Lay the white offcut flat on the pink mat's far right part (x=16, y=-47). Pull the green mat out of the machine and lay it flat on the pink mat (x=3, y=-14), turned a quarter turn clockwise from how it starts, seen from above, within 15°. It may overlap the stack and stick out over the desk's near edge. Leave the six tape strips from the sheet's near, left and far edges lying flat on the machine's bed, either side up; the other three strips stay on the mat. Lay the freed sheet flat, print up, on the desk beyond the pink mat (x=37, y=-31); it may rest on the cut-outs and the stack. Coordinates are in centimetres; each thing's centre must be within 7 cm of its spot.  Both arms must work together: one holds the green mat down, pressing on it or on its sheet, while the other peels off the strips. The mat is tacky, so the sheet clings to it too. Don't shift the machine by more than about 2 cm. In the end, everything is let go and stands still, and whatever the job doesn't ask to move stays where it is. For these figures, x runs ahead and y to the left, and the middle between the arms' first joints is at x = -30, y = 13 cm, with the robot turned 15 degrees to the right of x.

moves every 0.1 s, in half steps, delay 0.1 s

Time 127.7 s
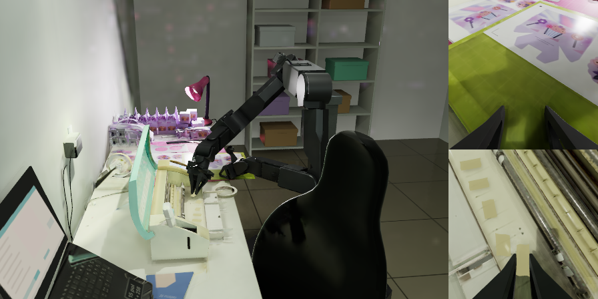C520 R468690633475580445409499541015e503640732 L496701711436550558568502574045e580676625

R506516499e497492492 L505522488494498495500
R504514500 L505522486494498495500
R496506500 L505522486494498495500
R498506500 L505522486494498495500
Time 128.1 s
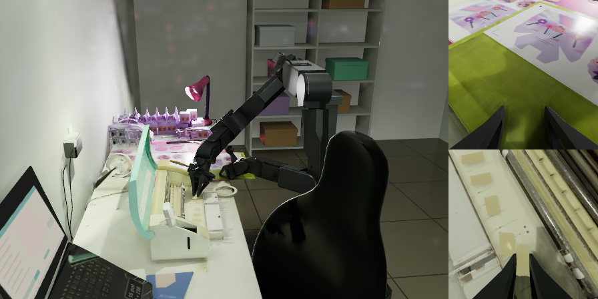C520 R469692632476580445408500540015e503639732 L496701711436550558568502574045e580676625

R498508500 L505522486494498495500
R500506498 L505522488494498495500
R502504498 L503522486494498495500
L505522486494498495500
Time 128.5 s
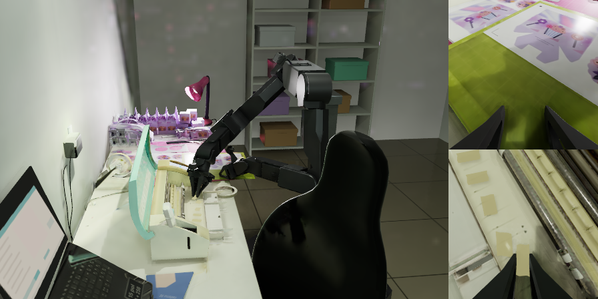C520 R469693632476581446408500540015e503639731 L496701711436550558568502574045e580676625

L505522486494498495500
L505522486494498495500
L505522488494498495500
L505522486494498495500
R500500500500500500518 L505522486494498495500
R500500500500500500518 L505522486494498495500
R500500500500500500512 L505522486494498495500
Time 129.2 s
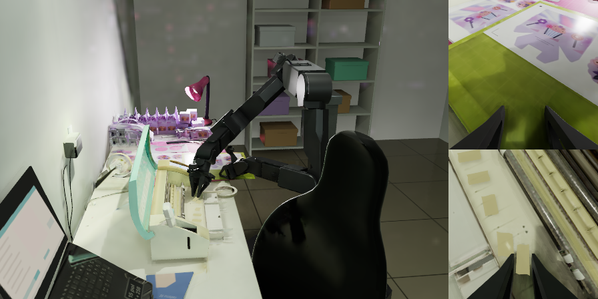C520 R469693632476581446408500540030e503639731 L496701711436550558568502574045e580676625

L505522486494498495500
L505522486494498495500
L505522486494498495500
L505522486494498495500
R500478500 L505522486494498495500
R500458500 L505522486494498495500
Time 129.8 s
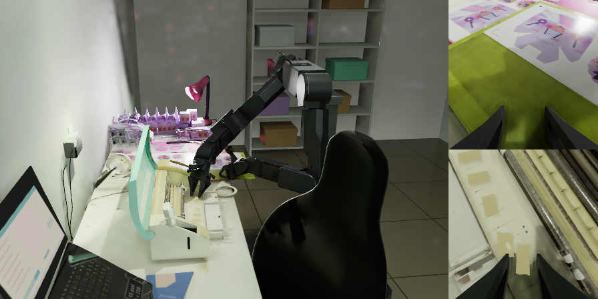C520 R469693633476582448409500541031e503639733 L496701711436550558568502574045e580676625

R504428520 L505522486494498495500
R510408541494498501500 L505522486494498495500
R510424565494498501500 L505522486494498495500
R511442567494500499500 L505522486494498495500
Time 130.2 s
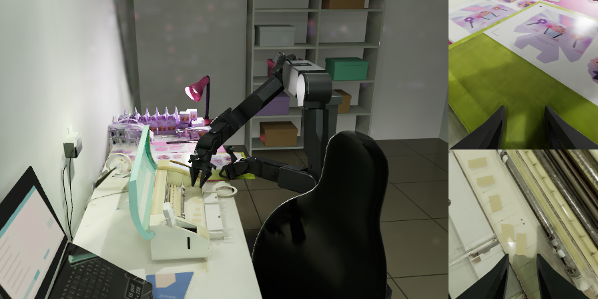C520 R470683638476582449409498541031e501638738 L496701711436550558568502574045e580676625

R518450562494498499500 L505522486494498495500
R515464534492498499500 L505522486494498495500
R508476541494500499500 L505522486494498495500
R504484561498504498500 L505522486494498495500
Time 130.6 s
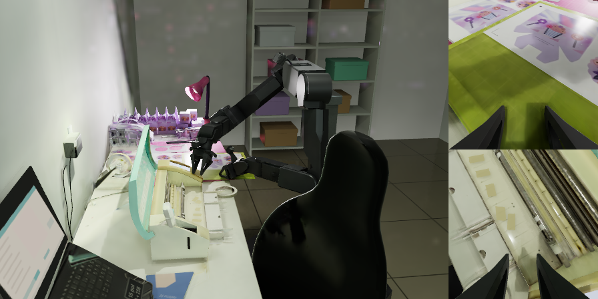C520 R470675649474581448409498542031e499639753 L496701711436550558568502574045e580676625

R506484579496504498500 L505522486494498495500
R505494555 L505522486494498495500
R509494549496504498500 L505522486494498495500
R511488555496504498500 L505522486494498495500
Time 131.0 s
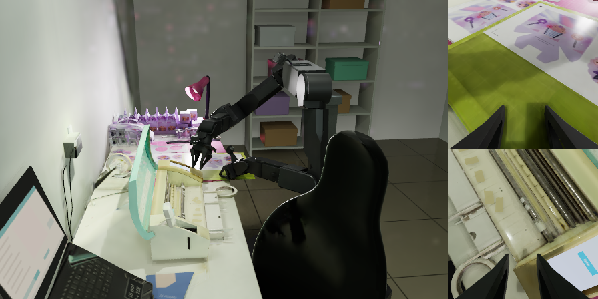C520 R469674661472582449411498545031e500640763 L496701711436550558568502574045e580676625

R509488575498504498500 L505522486494498495500
R500496558498506498500 L503522486494498495500
R505492551496504498500 L505522486494498495500
R510490557496502498500 L505522486494498495500
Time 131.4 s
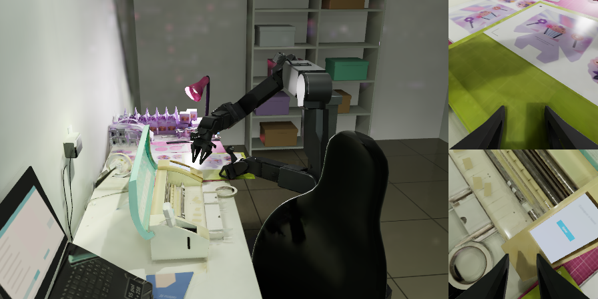C520 R469673673471582450412498548031e502640774 L496701711436550558568502574045e580676625

R506490577498506500500 L505522486494498495500
R500496558500506498500e523508551 L505522486494498495500
R513496548498502498500e526512545 L505522486494498495500
R515494554496504500500 L505522486494498495500
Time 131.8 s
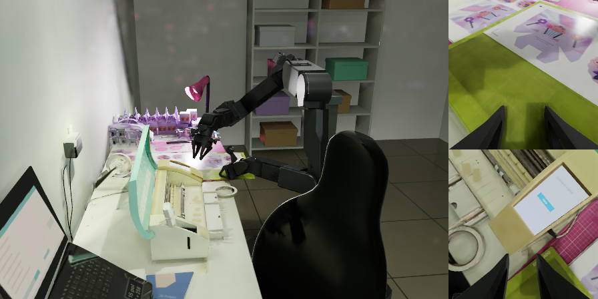C520 R469673684469582452414498552031e505640783 L496701711436550558568502574045e580676625

R514496578498506500500 L505522488494498495500
R506498559 L505522486494498495500
R515500550498504500500 L505522488494498495500
R525502553496504500500 L505522486494498495500
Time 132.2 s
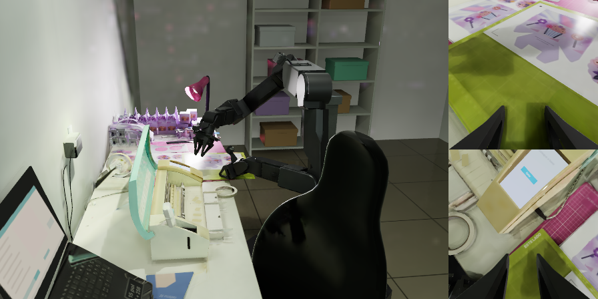C520 R470673695467582453416498555031e511641794 L496701711435550558568502574045e580676625

R531508575498506498500 L505522486494498495500
R518506558 L505522486494498495500
R522500544498504500500 L505522486494498495500
R529502549496504500500 L505522488494498495500
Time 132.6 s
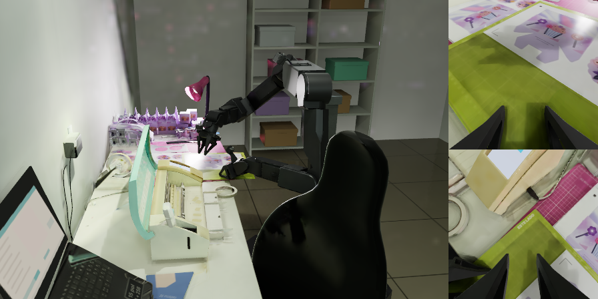C520 R473675706465582455419498558031e517640803 L496701711435550558568502574045e580676625

R537512572498506498500 L505522486494498495500
R523510556500506498500 L505522486494498495500
R524502547498504500500e540500538 L505522488494498495500
R527502549496504500500e548498545 L505522488494498495500
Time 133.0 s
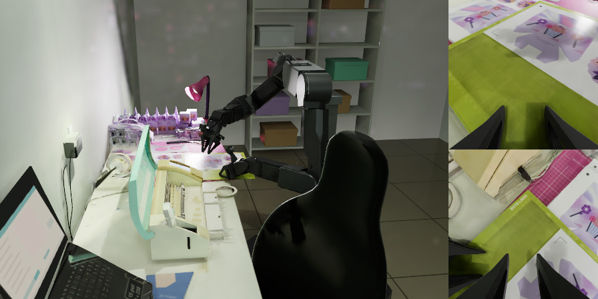C520 R476677717464582456421498561031e524639812 L496701711435550558568502574045e580676625

R535512572500508498500 L503522486494498495500
R521506554 L505522486494498495500
R522500544500504500500 L505522486494498495500
R525502551496504502500 L505522486494498495500
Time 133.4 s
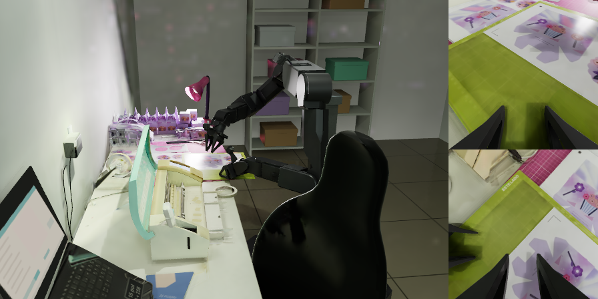C520 R480680728462583458424498565031e531638819 L496701711435550558568502574045e580676625

R537512574500506498500 L505522488494498495500
R525508555502506496500 L505522488494498495500
R524500543498504498500 L505522488494498495500
R528500547496504500500 L505522486494498495500
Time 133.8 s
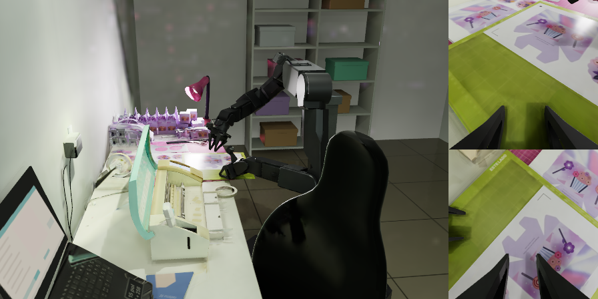C520 R484682738460582459427498568031e540632828 L496701711435550558568502574045e580676625

R535512576502506498500 L505522486494498495500
R525508553 L505522486494498495500
R524504543500504498500 L505522486494498495500
R525502549496506500500 L505522486494498495500
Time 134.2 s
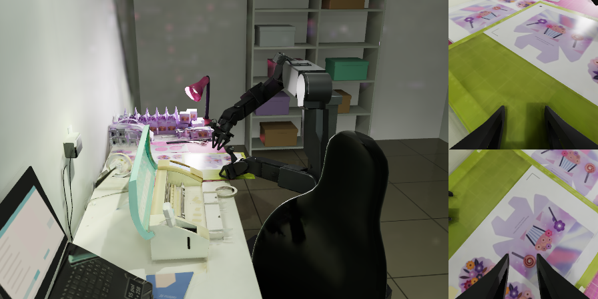C520 R487685749458582461429497571031e546625834 L496701711435550558568502574045e580676625

R537512572502508496500 L505522486494498495500
R523506553504506496500 L505522486494498495500
R522504542500504498500 L505522486494498495500
R523504549496504500500 L505522486494498495500
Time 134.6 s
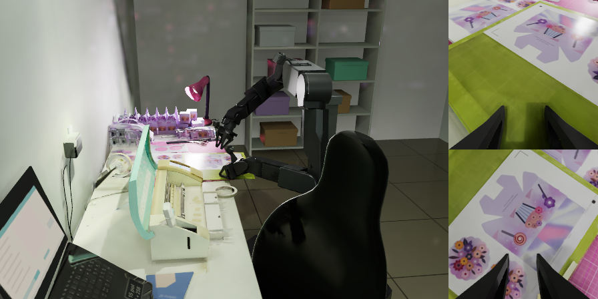C520 R491687759456582462432497574031e552618839 L496701711435550558568502574045e580676625

R535514578502508496500 L505522486494498495500
R521508556504506498500e528464517 L505522486494498495500
R517510548502506496500e523472512 L505522486494498495500
R514512546500506500500 L505522486494498495500
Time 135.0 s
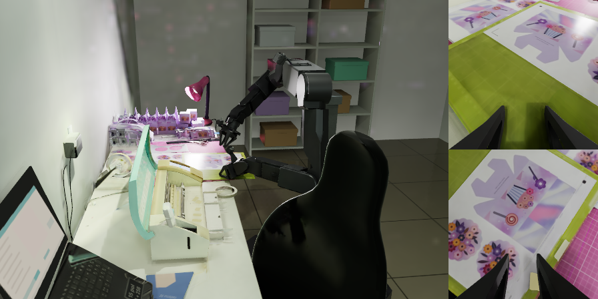C520 R496689769456582463434498575031e556611842 L496701711435550558568502574045e580676625

R518516558504506496500 L503522486494498495500
R513514556504506496500 L505522486494498495500
R510510539502506498500 L505522486494498495500
R508514525 L505522486494498495500
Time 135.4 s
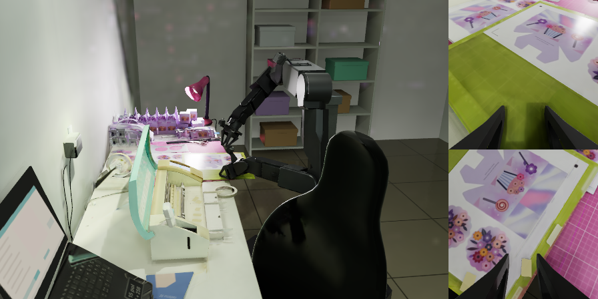C520 R498691777455582466436497577031e558607843 L496701711435550558568502574045e580676625

R507518515 L505522486494498495500
R503520510 L505522486494498495500
R505520509 L505522486494498495500
R508520503 L505522486494498495500
